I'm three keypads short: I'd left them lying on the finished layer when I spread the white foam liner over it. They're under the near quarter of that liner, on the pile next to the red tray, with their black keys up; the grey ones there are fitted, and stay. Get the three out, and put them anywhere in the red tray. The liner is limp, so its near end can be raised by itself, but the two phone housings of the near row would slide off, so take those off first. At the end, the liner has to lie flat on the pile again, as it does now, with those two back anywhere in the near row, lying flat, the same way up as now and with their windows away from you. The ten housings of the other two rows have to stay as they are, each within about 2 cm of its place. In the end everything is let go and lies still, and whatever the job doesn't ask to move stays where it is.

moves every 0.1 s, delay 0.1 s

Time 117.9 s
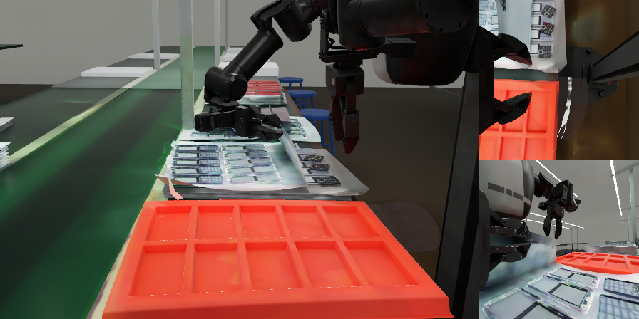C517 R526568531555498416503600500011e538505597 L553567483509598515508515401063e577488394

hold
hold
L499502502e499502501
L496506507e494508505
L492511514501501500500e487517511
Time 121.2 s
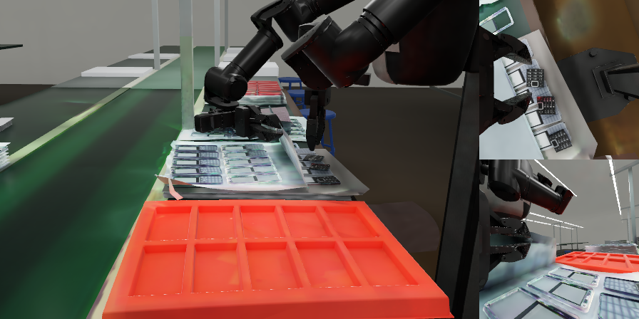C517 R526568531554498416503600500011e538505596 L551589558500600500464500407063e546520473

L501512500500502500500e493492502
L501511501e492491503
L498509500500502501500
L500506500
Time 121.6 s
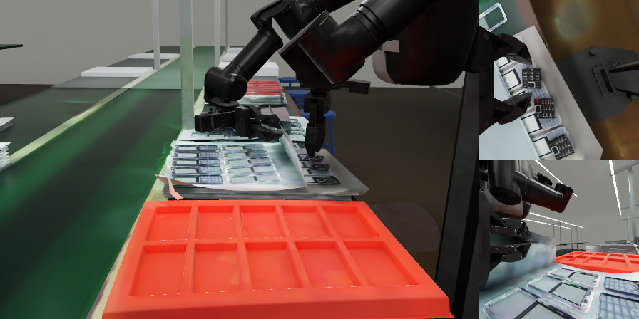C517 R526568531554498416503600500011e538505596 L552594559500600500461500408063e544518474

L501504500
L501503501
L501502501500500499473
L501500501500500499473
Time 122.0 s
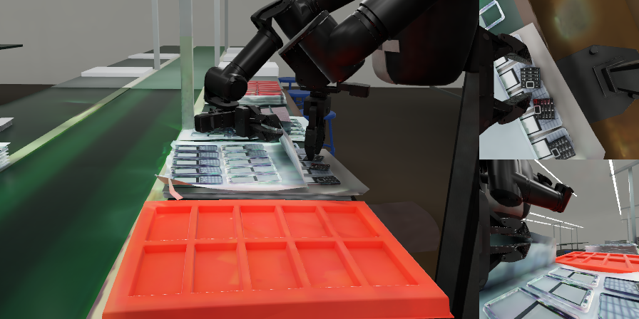C517 R526568531554498416503600500011e538505596 L551595558499600500461500408060e544518474

L501500500500500499480
L500501498499500500489
L500501498499500500489
L500501498500500500489
L500495499
L500489499
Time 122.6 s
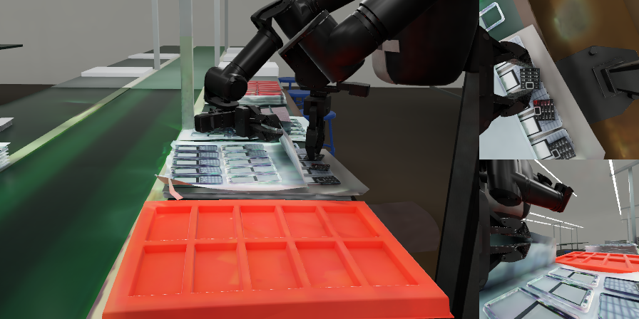C517 R526568531554498416503600500011e538505596 L552595559500600500460500408048e544517475

L500484502
L500483503e491490500
L500483503e490488501
L499489503
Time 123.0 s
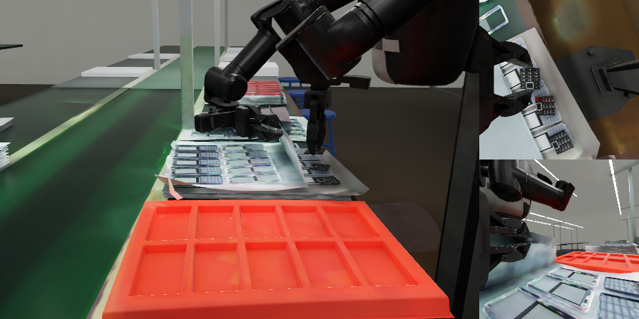C517 R526568531554498416503600500011e538505596 L552590558500600500461500408048e542516474

L500496502
L501498502
L501498502
L501498502
L501498502
L500499502
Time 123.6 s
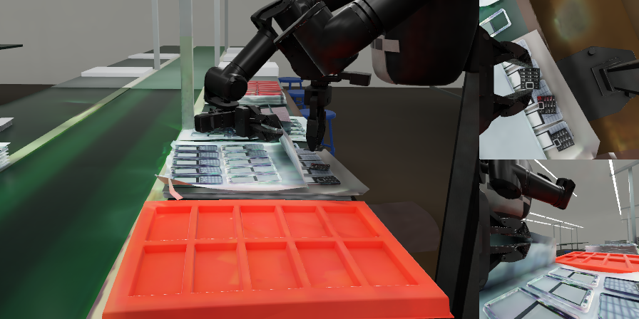C517 R526568531554498416503600500011e538505596 L552588558500600500460500408048e541514474

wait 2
L500500499e500501498
L500501492501498498490e502504489
L500502483502496496490e504509476
L500504474503495495490e508512464
L499504466504494495490e512513455
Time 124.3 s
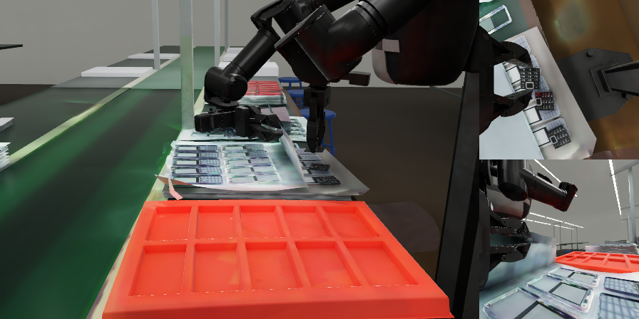C517 R526568531554498416503600500011e538505596 L551588554503600502464503407048e542516467

L498504457504492495490e517513446
L498503449504491495490e523510440
L499502442503491497490e528506436
L499500437502491499490e532500435
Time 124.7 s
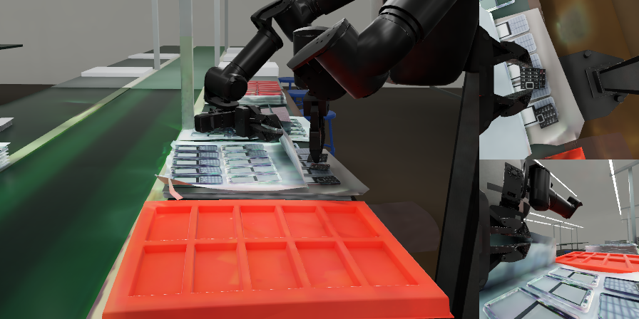C517 R526568531554498416503600500011e538505596 L550589535509599508475510404048e550520445

L501497434500492500490e535494437
L502495431499493501490e537487440
L504492431497494503490e537480444
L506490435496496504490e535475450
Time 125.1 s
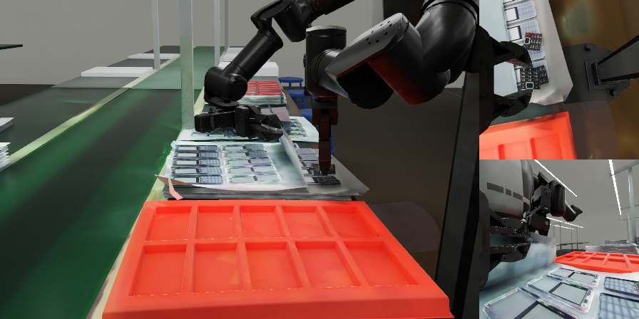C517 R526568531554498416503600500011e538505596 L550588508507599509485510402048e563517420

L509488442496498503490e532473458
L509488449495499503490e527473466
L508489459495500503490e521475474
L507491470496501503490e516480482
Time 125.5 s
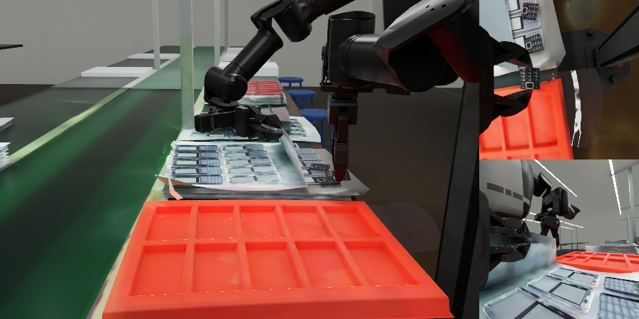C517 R526568531554498416503600500011e538505596 L553583486502600503488503401048e575507404

L504495482e510488489
L503498493e504495496
L501500498
hold
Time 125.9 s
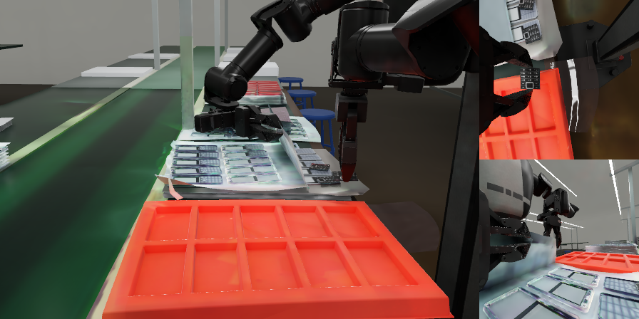C517 R526568531554498416503600500011e538505596 L555581480500600500487500401048e579502399

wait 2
L500506489500496499490e507492494
L498515464500488499490e519472482
L494520441499483500490e526455475
L495515445497487501490e520459481
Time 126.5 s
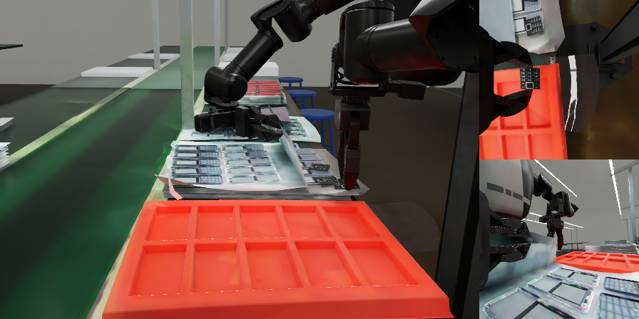C517 R526568531554498416503600500011e538505596 L554585472500600503498503400048e583496396

L498506470497495500490e508481492
L501501493
hold
hold
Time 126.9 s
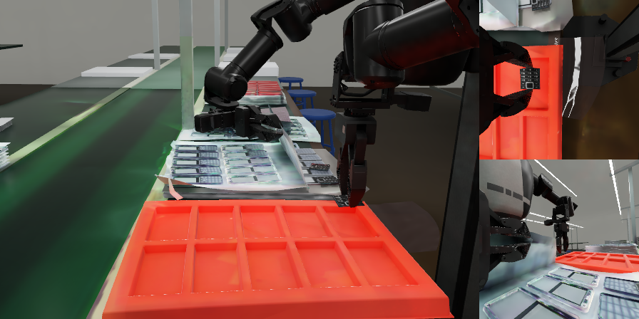C517 R526568531554498416503600500011e538505596 L553587461500600500505500400048e587487392

hold
L500507500
L500513499
L501515500
L502515500
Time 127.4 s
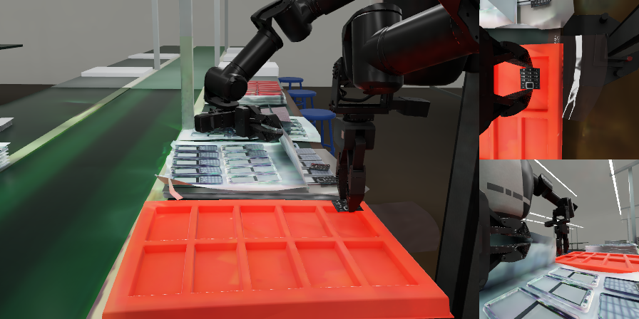C517 R526568531554498416503600500011e538505596 L553591461500600500505500400048e587489392

L502515501
L502515500
L501511500
L501506500
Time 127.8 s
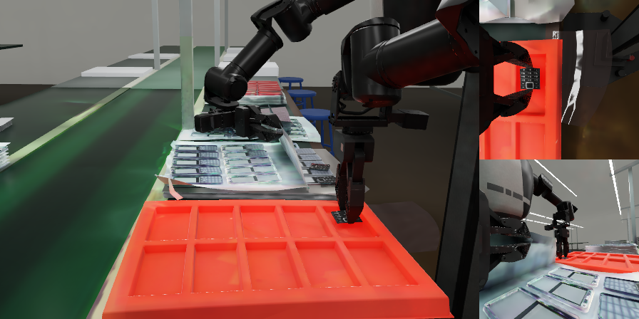C517 R526568531554498416503600500011e538505596 L553596461500600500505500400048e587492394

L501504501
L501502501500500500515
L501501500500500500515
L500500500500500500512
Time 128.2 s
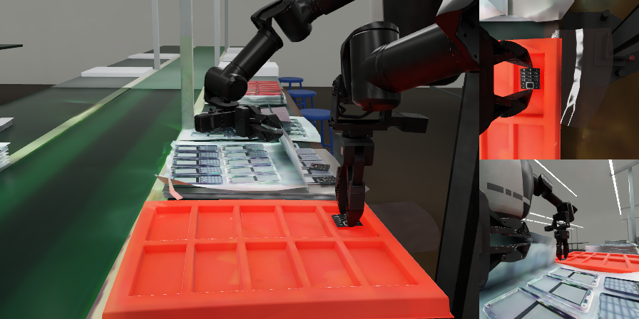C517 R526568531554498416503600500011e538505596 L553597461500600500505500400053e587493394

L500500500500500500505
hold
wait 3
L500494500
L500488500
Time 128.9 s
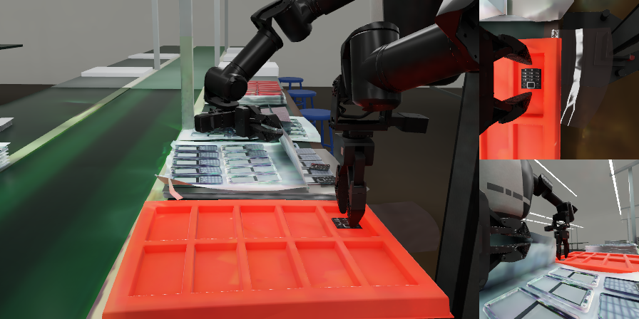C517 R526568531554498416503600500011e538505596 L553597461500600500505500400061e587493394

L498485499
L498485499
L498490499
L498489500
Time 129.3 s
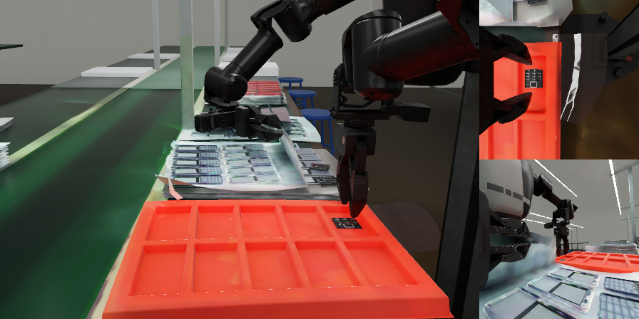C517 R526568531554498416503600500011e538505596 L553592461501600500505500400061e587490393

L499486500
L498484500
L498485499
L498490499
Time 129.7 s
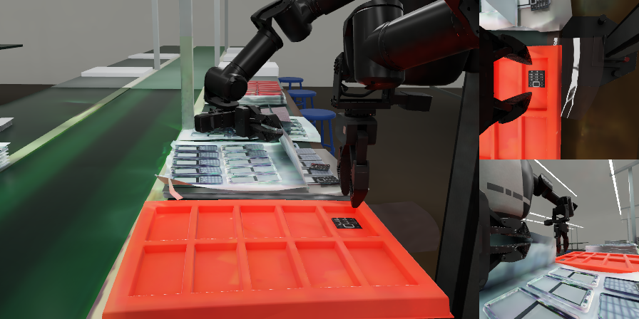C517 R526568531554498416503600500011e538505596 L554587461501600500505500400061e587487392

L498496499
L499498499
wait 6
L499501503e499503501
L498503513503499499500e496510503
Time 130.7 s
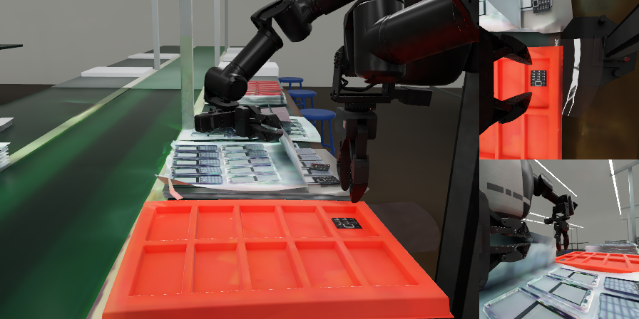C517 R526568531554498416503600500011e538505596 L553585461500600500505500400061e587487392

L497507527506498498500e492520508
L494509539507497496500e485529513
L494509551509498495500e478535519
L493508562510501495500e471537526
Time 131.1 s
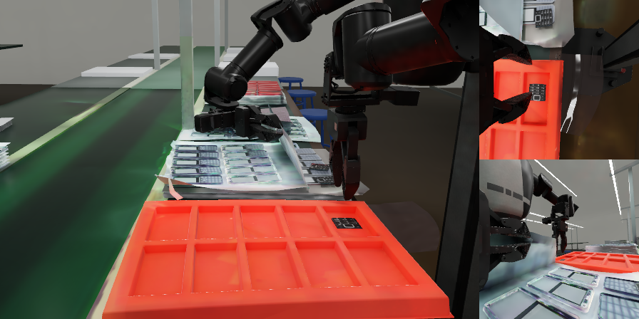C517 R526568531554498416503600500011e538505596 L551587473504600508509508401061e582495396

L496505569509503494500e464537533
L497502574508505494500e456534541
L500499575506509494500e451528548
L502496572503512495500e448520554
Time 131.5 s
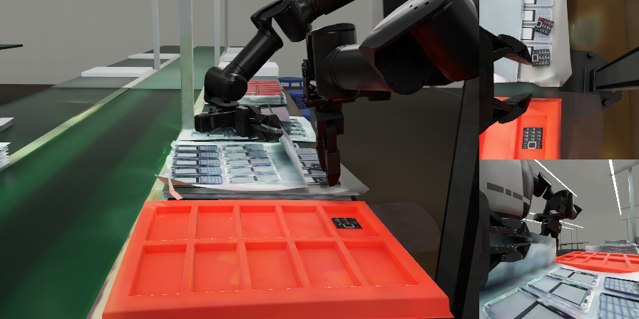C517 R526568531554498416503600500011e538505596 L550589502514597520505519402061e568508410

L504494567500513497500e447510558
L506495558497514499500e449500560
L507496547495515501500e454492560
L505497537493515503500e460485558
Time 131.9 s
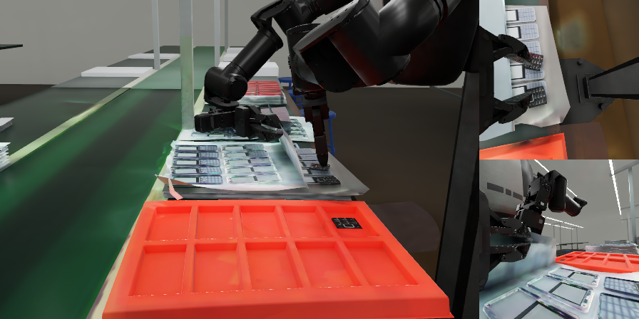C517 R526568531554498416503600500011e538505596 L552586527522596516488518402061e547512432

L502499527491513505500e467482554
L499500519491511506500e475481548
L498501512492509505500e482482539
L496501507493507504500e488485530
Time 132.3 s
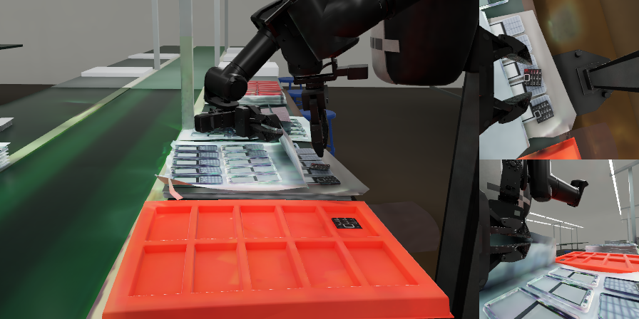C517 R526568531554498416503600500011e538505596 L553585538518598501471506405061e535505452

L497501503496504503500e493491518
L499501501e497496507
hold
hold
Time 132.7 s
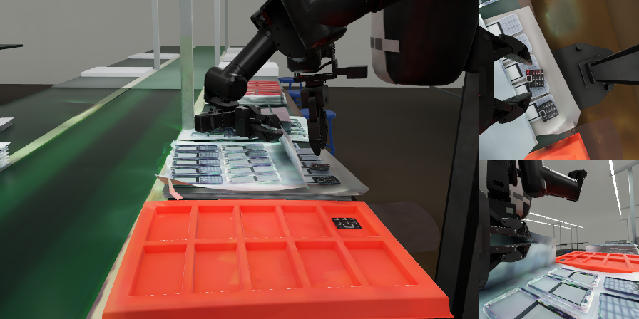C517 R526568531554498416503600500011e538505596 L552586539514599495466500406061e532502459

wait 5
L499506500
L499512500
L500515499499499500500
L501515499
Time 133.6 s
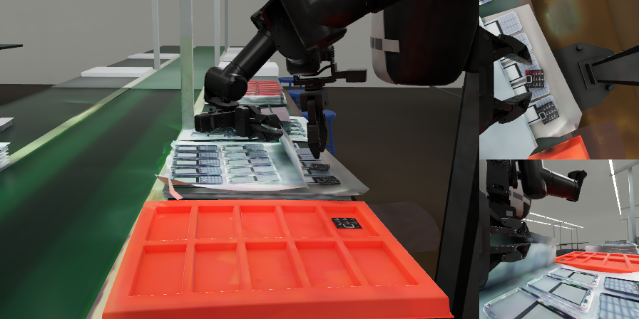C517 R526568531554498416503600500011e538505596 L552588539514599495467500406061e532502460

L501513499
L501512499e507512498
L501511500500499500500e508513498
L501507500
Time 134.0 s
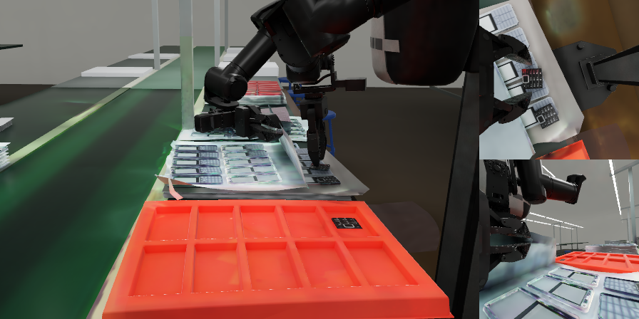C517 R526568531554498416503600500011e538505596 L552593539514599495467500406061e534505460

L499504499
L499503500
L500502499500500500475
L500501499500500500475
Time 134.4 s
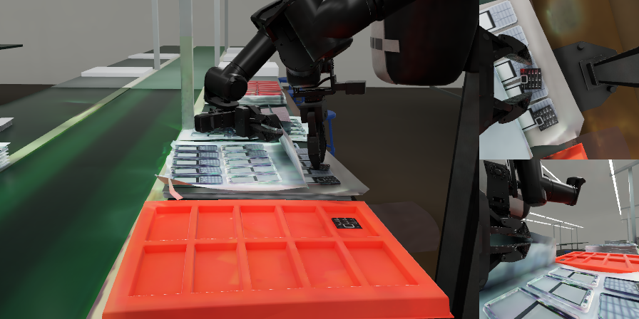C517 R526568531554498416503600500011e538505596 L552595539514599495468500405059e535507460

L500501499500500500481
L500501498500500500490
L500501498500500500490
L500501498499500500490
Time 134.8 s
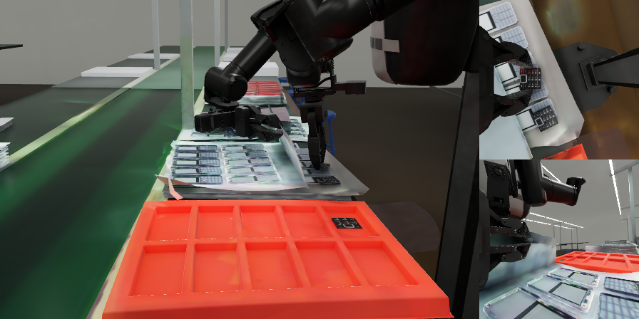C517 R526568531554498416503600500011e538505596 L552595539514599496468501405047e535507460

L500495499
L500489499
L500484501e501501495
L498483502e500500495
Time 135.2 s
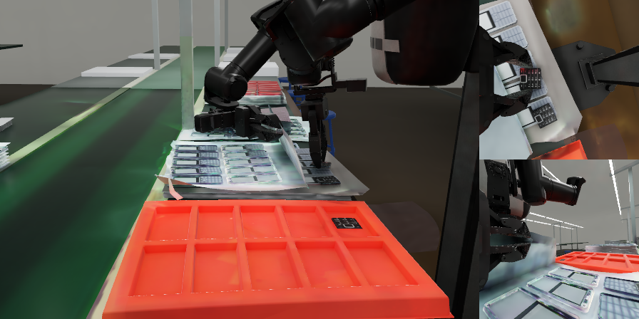C517 R526568531554498416503600500011e538505596 L552593538514599494468499405047e535507460

L500484503
L500489503
L499495503
L500498502
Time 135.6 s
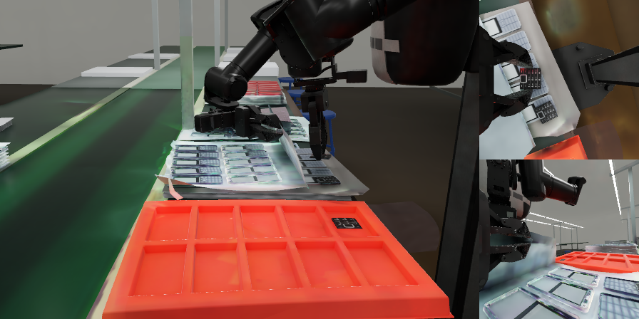C517 R526568531554498416503600500011e538505596 L552588538514599495468499405047e535506458

L500498502
L500498502
L499499501
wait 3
L499501495e500499494
L496503480500498500490e501498479
L494506459500495501490e504496460
L494507443499493501490e509492444
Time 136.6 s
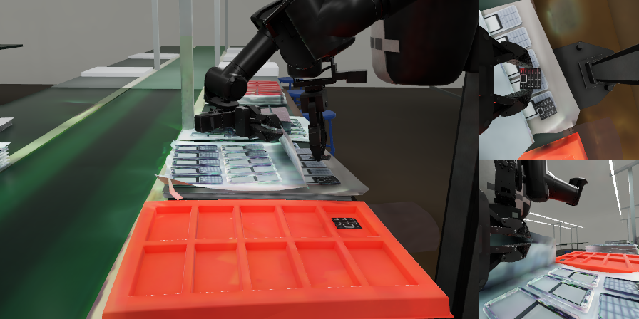C517 R526568531554498416503600500011e538505596 L551588534514599496470500405047e536505452

L498504434499492500490e515489437
L502500433499491500490e521485435
L508497437500490499490e526483439
L511494448500491499490e527483448
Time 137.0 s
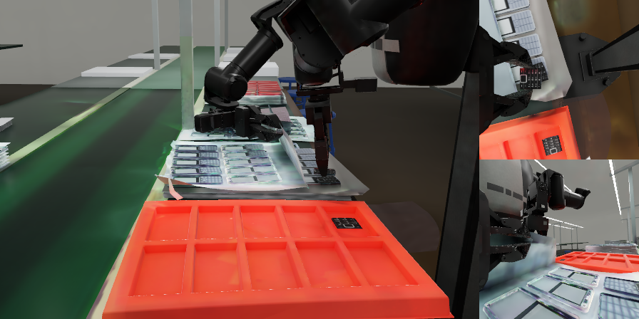C517 R526568531554498416503600500011e538505596 L551589508514599497482499402047e542501429

L510493460500493500490e524485461
L507495477501496500490e516490476
L503498490e507496490
L501500498
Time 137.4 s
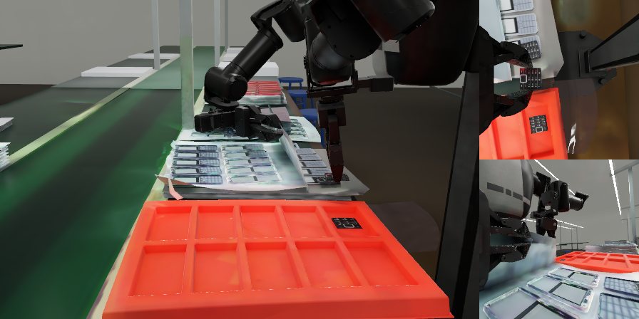C517 R526568531554498416503600500011e538505596 L554587495515599499490500400047e550496414

hold
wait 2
L494502489499499501490e503495494
L479503462498497501490e512480479
L466501432497493501490e524465465
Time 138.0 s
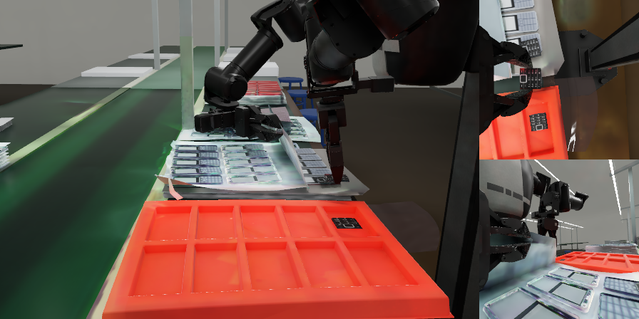C517 R526568531554498416503600500011e538505596 L554587493515599499490500400047e550495413

L462496418498489501490e535460460
L472491426500488500490e539466466
L484491450501491500490e529478478
L494496478501496500490e513491491
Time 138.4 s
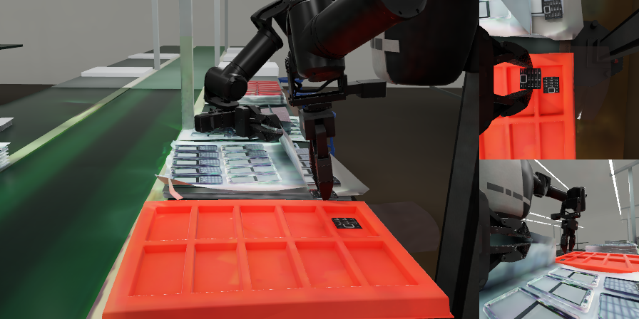C517 R526568531554498416503600500011e538505596 L541585464515599500503500400047e563481399

L499499495
hold
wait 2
L496505499
L492509499
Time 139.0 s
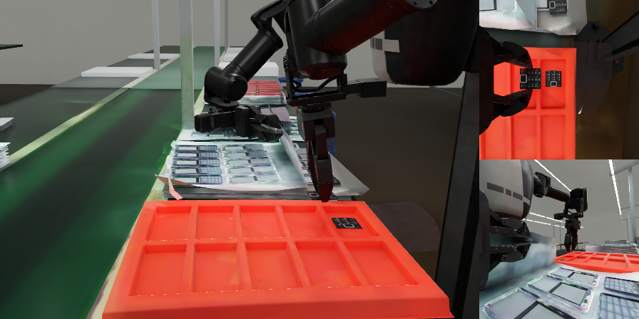C517 R526568531554498416503600500011e538505596 L540585460515599501505501400047e566479397

L490511499
L490511499
L490511499
L491511499
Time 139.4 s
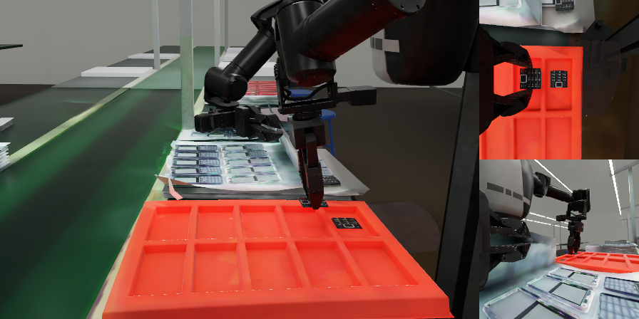C517 R526568531554498416503600500011e538505596 L535589460515599501505501400047e562480399

L491511499
L495508499
L499510499
L501513499
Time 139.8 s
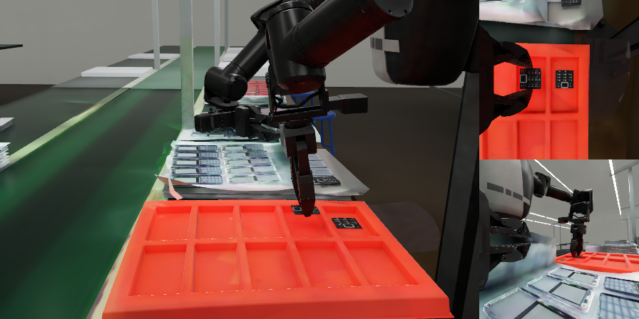C517 R526568531554498416503600500011e538505596 L532592460515599501505501400047e559481401

L501515499
L501511500
L501506500
L501502500499500500516
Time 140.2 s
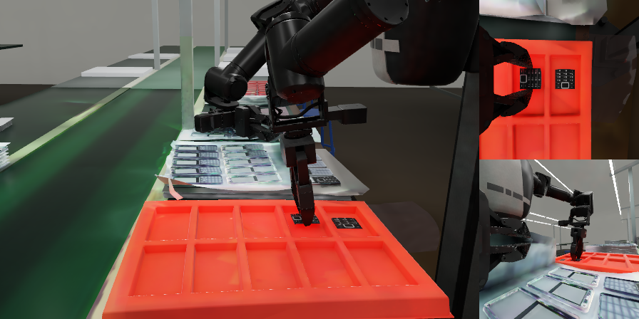C517 R526568531554498416503600500011e538505596 L532596460515599501505501400047e558483402

L500501499499500500516
L501501500500500500512
L501501500500500500505
hold
